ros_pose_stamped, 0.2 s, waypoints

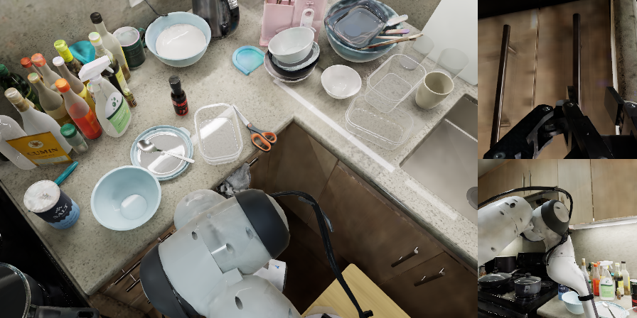R 485 26 -61, 77 59 -26, 31 2 95, 35. Camera 173 30 1000, 34 -32 -88, -68 -73 0
pose: {position: {x: 0.4853, y: 0.0261, z: -0.0613}, orientation: {x: 0.411, y: 0.679, z: 0.567, w: 0.223}}
gripper: {position: 0.0348}

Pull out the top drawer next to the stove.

pose: {position: {x: 0.5357, y: 0.0555, z: -0.0923}, orientation: {x: 0.405, y: 0.667, z: 0.575, w: 0.248}}
gripper: {position: 0.0343}
